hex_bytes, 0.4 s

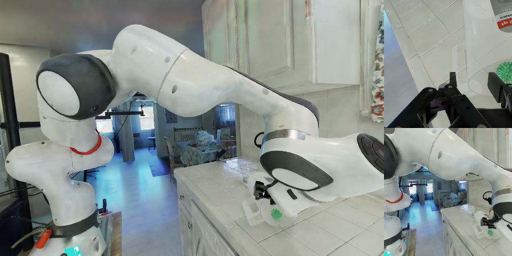R 222 284 487, -14 62 77, 93 35 -10, 46. Camera 388, 0 7 100, 100 7 0

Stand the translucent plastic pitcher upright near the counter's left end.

8088038E480080080079D
